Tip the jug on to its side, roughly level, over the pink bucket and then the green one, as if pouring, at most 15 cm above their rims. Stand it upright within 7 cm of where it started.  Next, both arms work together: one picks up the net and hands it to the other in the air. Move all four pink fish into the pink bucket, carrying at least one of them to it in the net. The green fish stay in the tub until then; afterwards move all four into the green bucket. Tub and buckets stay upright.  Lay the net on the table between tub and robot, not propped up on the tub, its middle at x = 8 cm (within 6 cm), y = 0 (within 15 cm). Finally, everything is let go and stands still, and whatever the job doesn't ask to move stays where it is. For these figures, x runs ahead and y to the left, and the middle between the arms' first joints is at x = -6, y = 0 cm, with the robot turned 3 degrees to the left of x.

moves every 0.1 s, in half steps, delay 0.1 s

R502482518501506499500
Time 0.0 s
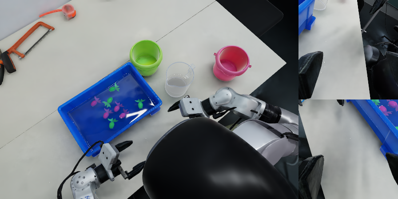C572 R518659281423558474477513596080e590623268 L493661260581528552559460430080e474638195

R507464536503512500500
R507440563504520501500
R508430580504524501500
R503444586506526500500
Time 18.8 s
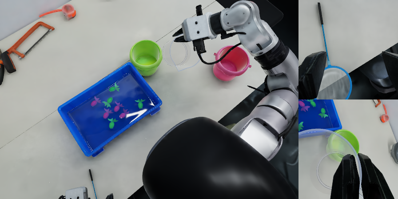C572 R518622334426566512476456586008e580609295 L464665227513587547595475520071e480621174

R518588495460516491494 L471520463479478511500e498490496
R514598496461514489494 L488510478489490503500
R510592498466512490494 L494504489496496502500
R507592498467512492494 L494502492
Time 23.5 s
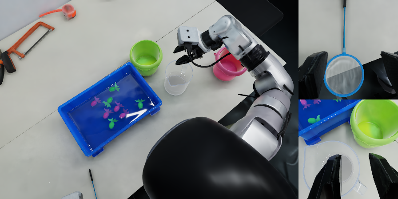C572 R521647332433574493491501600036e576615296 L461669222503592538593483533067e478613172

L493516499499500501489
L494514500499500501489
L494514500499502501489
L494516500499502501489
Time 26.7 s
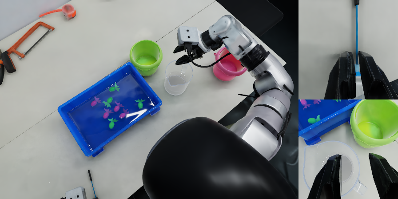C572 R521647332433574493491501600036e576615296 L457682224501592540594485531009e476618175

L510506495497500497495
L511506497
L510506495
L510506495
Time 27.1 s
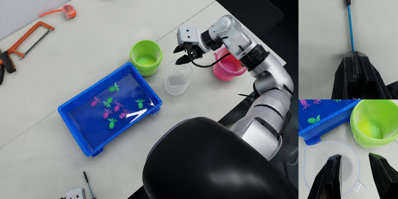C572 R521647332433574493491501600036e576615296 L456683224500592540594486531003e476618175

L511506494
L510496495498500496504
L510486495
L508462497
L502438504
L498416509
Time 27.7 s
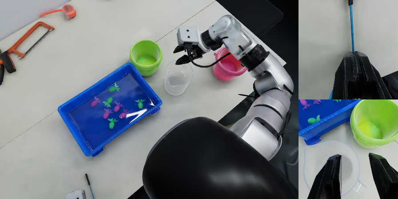C572 R521647332433574493491501600036e576615296 L458680222502593537594485532002e476616174

L499406507
L499432507
L499464507
L502488504
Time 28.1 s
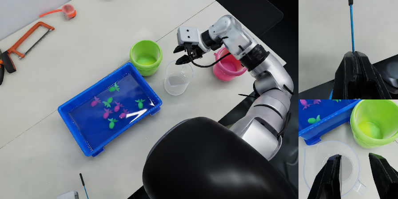C572 R521647332433574493491501600036e576615296 L458667222502592538594485532002e476611173

L501496501
hold
hold
hold
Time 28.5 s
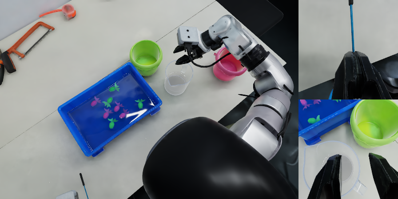C572 R521647332433574493491501600036e576615296 L458666222502592539594485531002e476611173

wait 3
R486482482497490506500 L501488511503508500500
R474464466495478509500 L501478520506518500500
R459468444495472512500 L503470527507526498500
R451484434495472509500 L503468530510528498500
R448502426492472509500 L500468530510526498500
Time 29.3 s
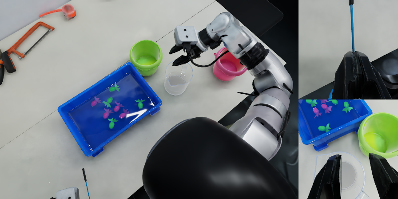C572 R516642327430570485480501598036e575614297 L459663226508591540596482520002e473608174

R445504426493474510500 L499466531511526499500
R445504426493474510500 L497466530511526499500
R447500428495474509500 L497468530510526501500
R447502428495474509500 L497470533510528501500
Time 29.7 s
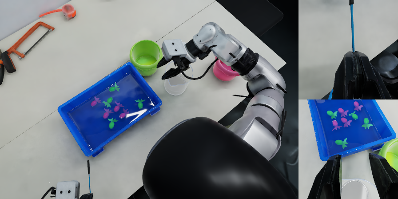C572 R507642315429565472465502594036e572617298 L460657230517588543598480502002e470605176

R448504426493474507500 L499474534511528499500
R448504426493474507500 L500480533510526498500
R450504427493474507500 L500486535510526498500
R449504425493472507500 L499492540510526498500
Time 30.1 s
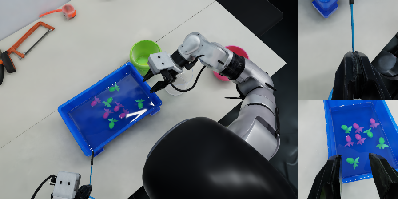C572 R497641304431560460452502588036e567621299 L460652236525586545597480483002e466601180

R451504426496474507500 L501496538510526498500
R451504429496474507500 L502498540510524495500
R450506427496474507500 L505502539510524492500
R451506429496474507500 L503502541510524492500
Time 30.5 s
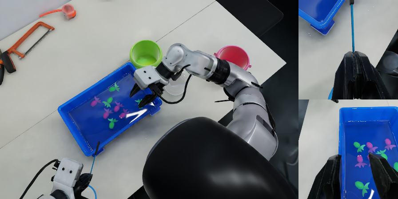C572 R488641292435555448439502579036e560624300 L460650244533583545592483464002e461597186

R469508453497484503500 L512516535505528488500
R488506478500492500500 L510528531498534493500
R497504492 L497518519497522500500
R495502493 L495514520497520500500
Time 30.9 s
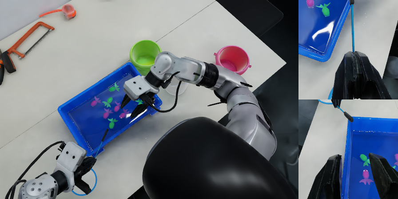C572 R484642285438553442433502574036e554626300 L463650254546577544582483445002e456605193

R497502494 L496506526501520501500
R495500493 L495500538507524501500
R498500496 L493504520503514503500
R498498496 L494502519503512503500
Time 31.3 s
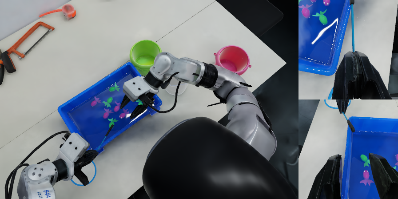C572 R483642285439553442432502573036e554626300 L463652258552576538574482435002e453610199

L495498520504512501500
L496494526507512501500
L494496522506510503500
L495496520506510503500
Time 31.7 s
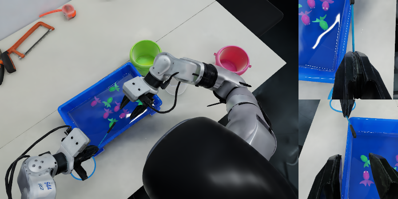C572 R483642285439553441432502573036e553626300 L463652261555575536569483430002e453612202

L495494520506512503500
L495494520506512503500
L494494516504506501500
L493494510
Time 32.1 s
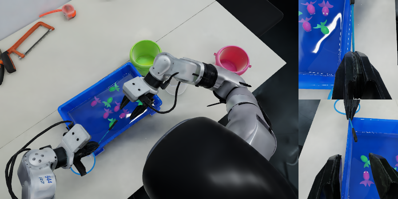C572 R483642285439553441432502573036e553626300 L463652263558574533564484425002e452614205

L493494507
L496492507
L496492507
L496492507
L497494506
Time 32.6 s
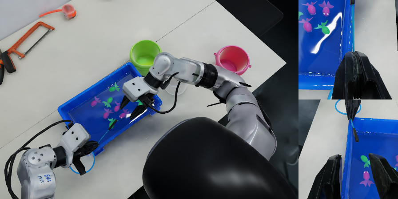C572 R483642285439553441432502573036e553626300 L463652264558574534564484425002e452614206

L499496504
L497498503
hold
hold
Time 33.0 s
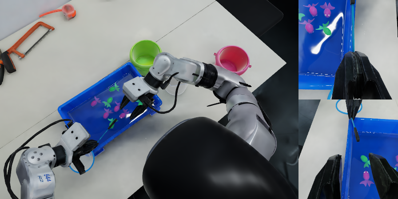C572 R483642285439553441432502573036e553626300 L463652264558574534564485424002e452614206

hold
hold
R485504492500496500488
R471508487499494499488
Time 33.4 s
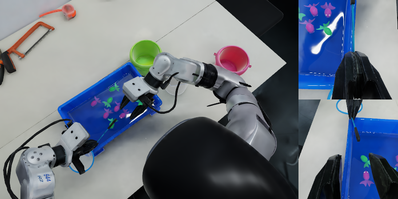C572 R483642284439553441431502573034e553626300 L462652264558574534564485424002e452614206

R464516483500494497493
R468518485500496494500
R474516487501496496500
R481516488
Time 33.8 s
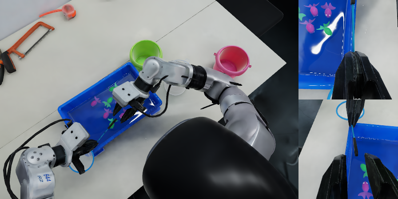C572 R477643281442553438428503570025e547627300 L462652264558574534564485424002e452614206

R485514489
R487510491
R488508492
R491508495
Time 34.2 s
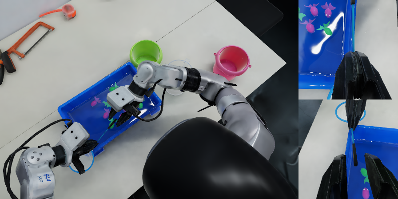C572 R474644279443553438428503569025e544627299 L462652264558574534564485424002e452614206

R493508493
R491508492
R491506495
R496504499500500497475
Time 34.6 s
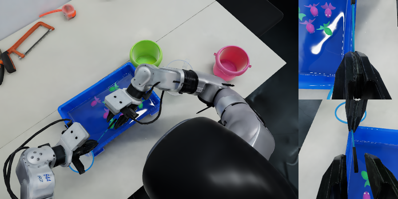C572 R473645277443553438428503569025e542628299 L462652264558574534564485424002e452614206

R499504501500500497475
R500502500500500497488
hold
hold
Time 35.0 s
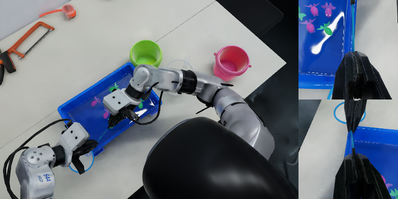C572 R472646277443554438428503569004e542628299 L462652264557574534564485425002e452614206

hold
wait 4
L503500500500500500530
L503500500500500500530
L500500500500500500519
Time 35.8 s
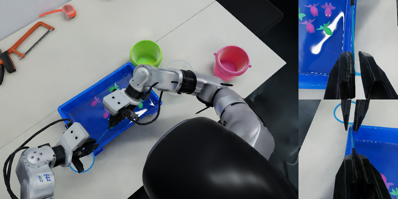C572 R472646277443555438428505570004e542628299 L462652264558574534564486424020e452614206

hold
hold
hold
hold
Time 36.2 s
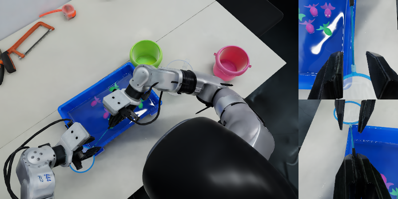C572 R472646277443555438428504569004e542628299 L463652264558574534564486424031e452614206

L494484497
L490468493
L487454491
L488452489
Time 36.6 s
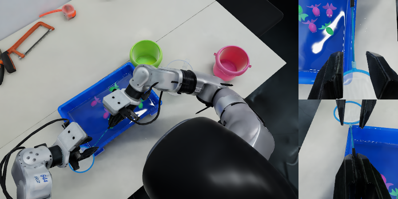C572 R472646277443554438428504569004e542628299 L461649264557575534564486424031e452612206

R511504521497508506497 L495468493
R522510539495516509497 L498486496e497476497
R533512559494526513497 L501496499e497478497
R534508566494530516497
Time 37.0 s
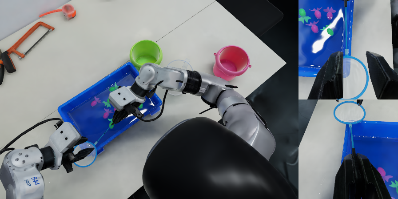C572 R475648281438552441433505574004e547630298 L460643263557575534564486424031e451609206

R528504555495526514497 L504504498
R530500554496526513497
R537500560495528512497
R535500551498524509497
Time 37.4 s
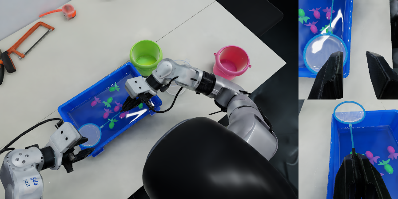C572 R481651291426546451446503584004e557632295 L460643263558574534563485424031e451608206

R539496546499524507497 L501514517500494500500
R549498550499528501497 L499528534500486500500e497506521
R544496537499522501497 L499528534497486500500e497506521
R547490534500522500497 L499536540496480499500
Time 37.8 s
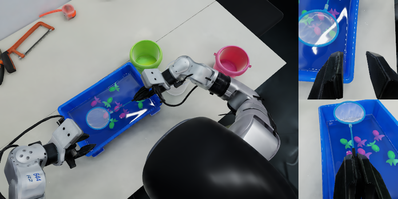C572 R490652300418544463460503592004e566632292 L460646266556574537566486426031e451609208

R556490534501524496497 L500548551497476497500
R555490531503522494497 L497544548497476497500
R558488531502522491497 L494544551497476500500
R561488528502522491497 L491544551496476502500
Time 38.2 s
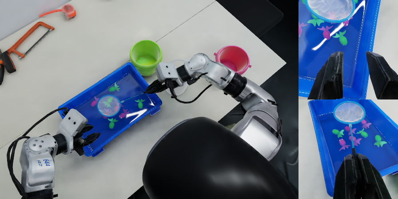C572 R499651306415547475473503596004e574629288 L461653275553573543575483436031e451613213

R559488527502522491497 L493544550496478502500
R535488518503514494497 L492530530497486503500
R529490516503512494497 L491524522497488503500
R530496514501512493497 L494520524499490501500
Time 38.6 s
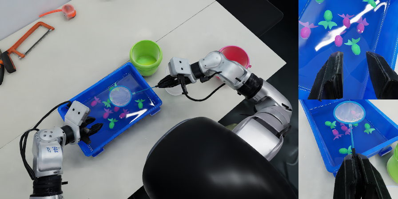C572 R508649310415551485483502599004e580626285 L460660282548573548582482445031e452617219

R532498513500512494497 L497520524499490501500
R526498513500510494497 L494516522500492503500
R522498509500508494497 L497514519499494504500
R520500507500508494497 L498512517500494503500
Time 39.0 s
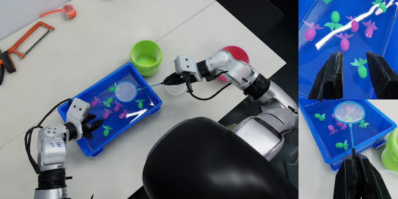C572 R512648312416554490489501599004e583624284 L460663286546573550585481450031e453619222

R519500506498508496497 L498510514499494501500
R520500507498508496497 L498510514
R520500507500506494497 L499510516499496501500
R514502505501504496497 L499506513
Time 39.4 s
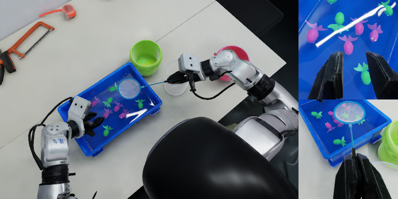C572 R515648313417555494493501600004e584623283 L460665288544573551587480454031e454620224

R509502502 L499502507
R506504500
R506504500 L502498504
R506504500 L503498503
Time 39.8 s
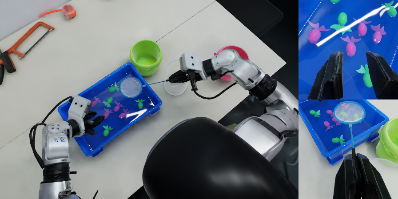C572 R516648313417556495494500600004e585623282 L460666289543574552587480455031e454620225

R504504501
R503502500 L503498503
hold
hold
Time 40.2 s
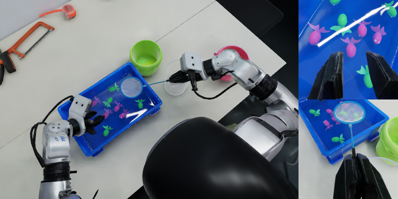C572 R516648313417556495494500600004e585622282 L460666289543574552587482454031e454620225

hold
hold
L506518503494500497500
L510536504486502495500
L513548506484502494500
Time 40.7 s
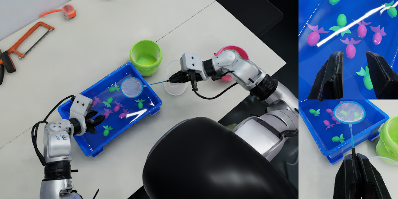C572 R517648313418556495494501600004e585622282 L461667290544575550587480454031e455621227

L507550504483502495500
L506546503489500498500
L504538504493500499500
L501528501
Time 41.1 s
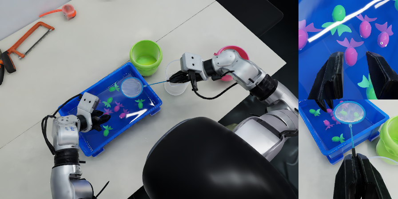C572 R517648313418556495495501600004e585622282 L463675291547577543585473455031e458623233

L500524500
L500512500500502500494
L501508499500502500494
L500504497499502501488
